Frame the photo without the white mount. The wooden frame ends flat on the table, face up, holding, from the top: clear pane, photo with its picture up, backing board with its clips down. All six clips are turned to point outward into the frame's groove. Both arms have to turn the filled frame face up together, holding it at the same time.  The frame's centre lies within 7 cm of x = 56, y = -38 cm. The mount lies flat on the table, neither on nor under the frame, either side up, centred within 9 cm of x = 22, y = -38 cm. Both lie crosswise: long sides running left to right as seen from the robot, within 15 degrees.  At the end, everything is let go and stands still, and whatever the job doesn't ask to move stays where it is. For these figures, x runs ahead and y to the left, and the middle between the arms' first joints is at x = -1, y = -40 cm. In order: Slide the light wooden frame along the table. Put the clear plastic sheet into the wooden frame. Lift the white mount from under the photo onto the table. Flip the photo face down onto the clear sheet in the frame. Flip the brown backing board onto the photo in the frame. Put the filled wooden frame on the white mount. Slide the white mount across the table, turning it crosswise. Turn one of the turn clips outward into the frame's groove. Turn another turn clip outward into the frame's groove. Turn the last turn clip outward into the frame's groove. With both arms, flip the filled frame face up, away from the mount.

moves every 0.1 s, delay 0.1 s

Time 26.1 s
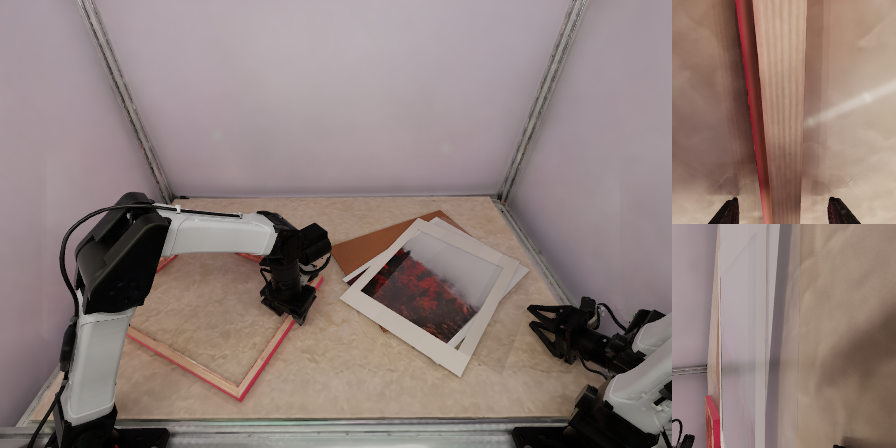C540 R606655356452535581531593478044 L471659356499600499590500456049

R498502498495501502500 L500500500500500500460
R499497501495501502500 L500499500500500500460
R494498505496501502500 L500499500500499500467
R492500509497501501500 L500500501500499500487
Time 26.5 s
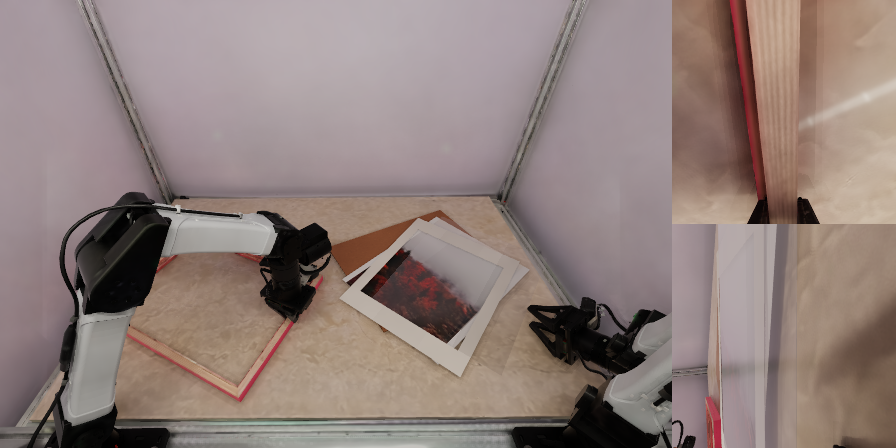C540 R606655356453537580529592475044 L471659356499600499590500456013

R487501512 L500496501500500500487
R486501513501500501500 L500492501499500499487
R487501514 L499489499499501498490
R488500514501502502500 L498486498498502497490
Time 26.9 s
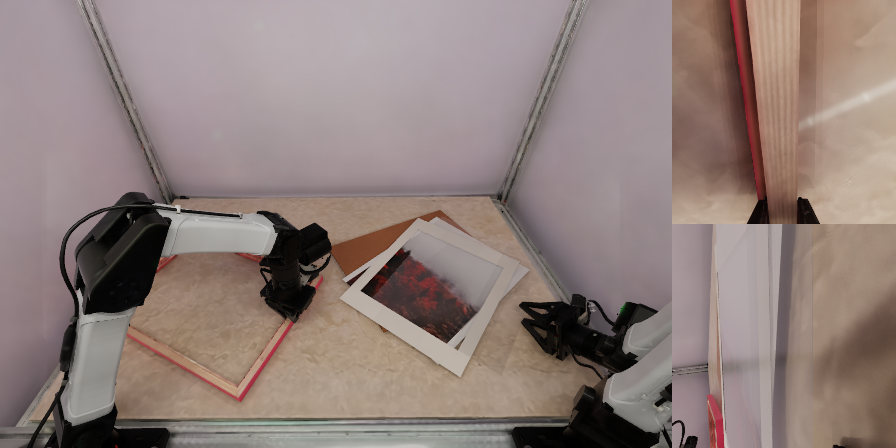C540 R602655358450536579529593476044 L471659356499600499590500456013

R488500515500503501500 L498483493498506497490
R489500515500504501500 L497481489498510496490
R494499511500504500500 L494481483498515496490
R499499507499504500500 L492482480498519496490
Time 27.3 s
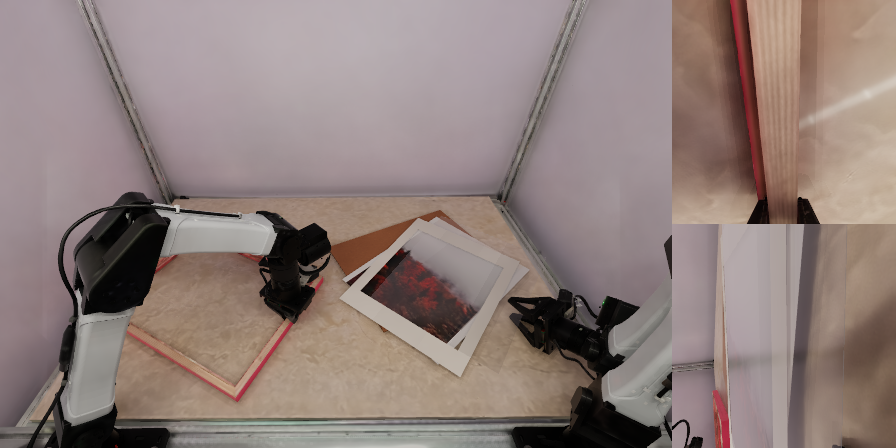C540 R596655362449534579527594478044 L470658354499600498588500452013

R503498504499504500494 L490483479498523496490
R503498503500502499494 L490485479499525496490
R502496503500502499490 L488486479499527496490
R501494502501500499494 L488486480500528495490
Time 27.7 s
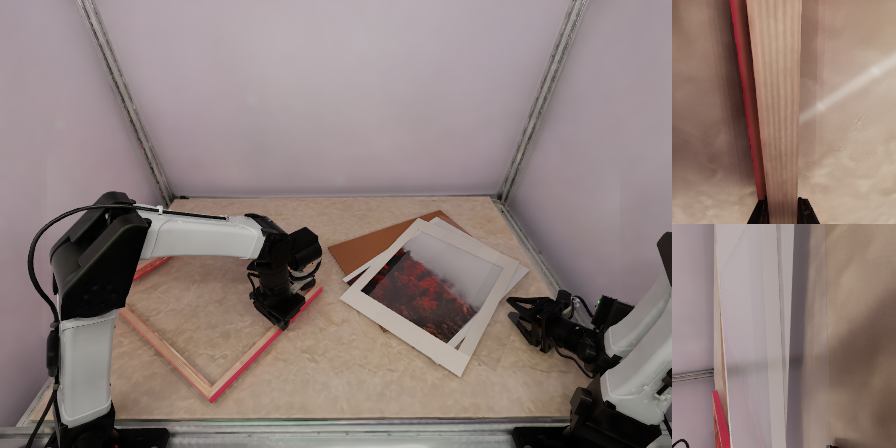C540 R597656362452536580526593474038 L465657349498600495580499439013

R501490502502500499487 L487487482500528495490
R500487503503499499491 L486487484500529495490
R500484503503499499484 L484488487500529495490
R500483503503499499489 L481489489500529495490
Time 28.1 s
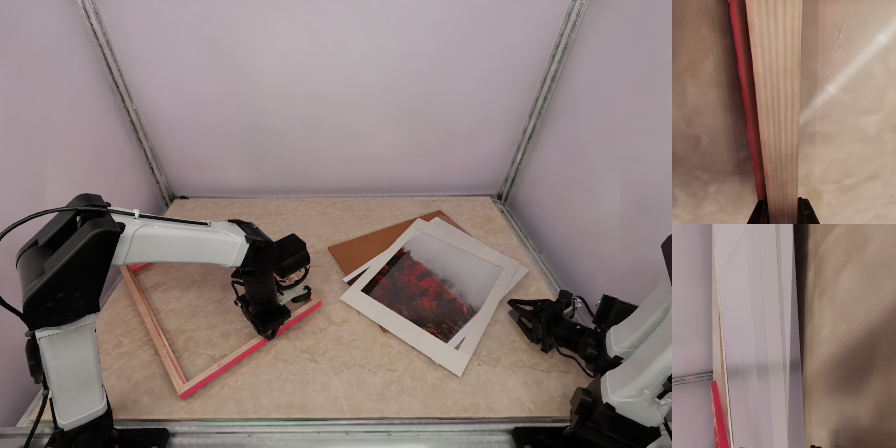C540 R598655362452536580526593473023 L459656344498600494563497423013

R501483503502499499479 L477490491500528495490
R501484503502499499485 L474490493500528496490
R501486503502499499494 L472491496500527496490
R501490503 L472491498501528496490
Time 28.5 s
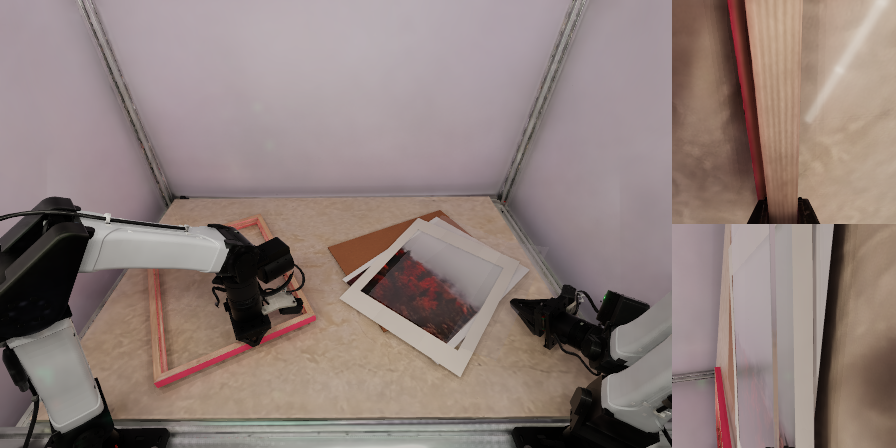C540 R597651362453535581527593475002 L451656340498600494541495409014

R501491504 L470492500501529496490
R502492505 L470492502501529496490
R502492504499499502499 L469492505501529496490
R501492503498500503499 L469492507501530496490
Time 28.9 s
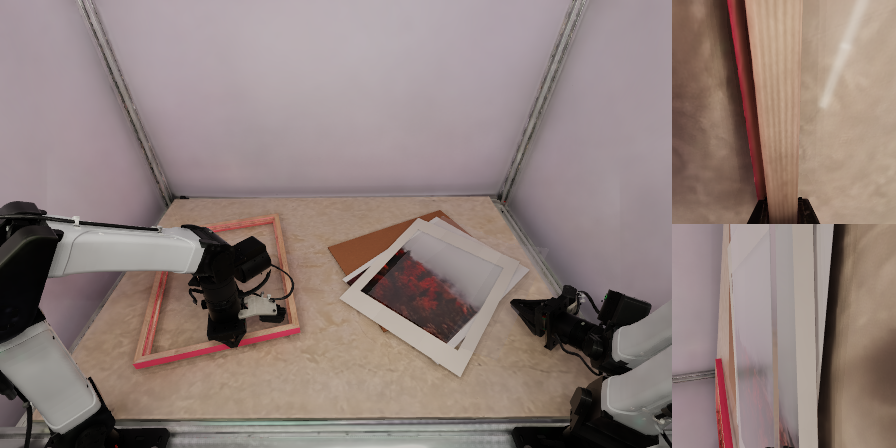C540 R597650361453536580527593474002 L440655340497600493520494402014

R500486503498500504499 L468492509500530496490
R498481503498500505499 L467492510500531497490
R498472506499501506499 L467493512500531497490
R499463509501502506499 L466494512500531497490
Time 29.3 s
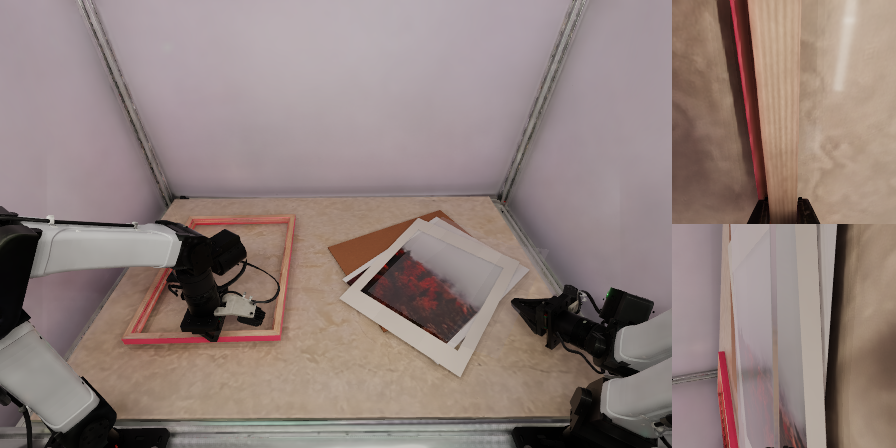C540 R597648361452537580524593472002 L430655344497600494496494400000

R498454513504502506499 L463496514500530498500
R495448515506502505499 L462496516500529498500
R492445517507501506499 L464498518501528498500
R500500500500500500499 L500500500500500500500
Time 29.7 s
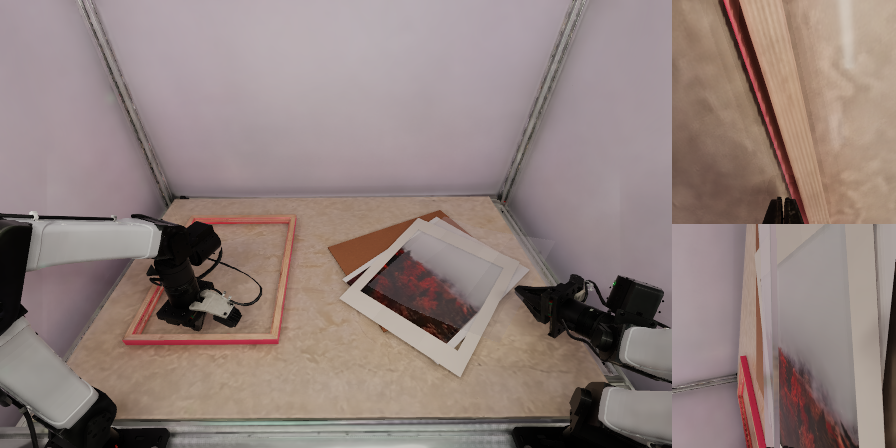C540 R595637363453532582519595474002 L418655349498600493473493404000

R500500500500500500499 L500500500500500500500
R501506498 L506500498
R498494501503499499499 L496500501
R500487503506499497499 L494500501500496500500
